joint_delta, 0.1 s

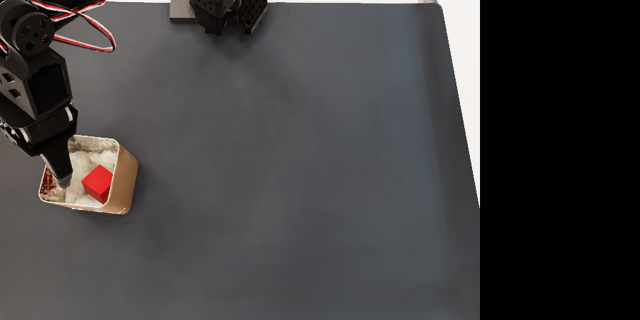R joints 37 21 -37 82 85, 168 236 131, 25 33 -91, 72 -69 -5, 34. Camera -2 314 439, -3 -24 -97, -100 1 3

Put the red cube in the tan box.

done
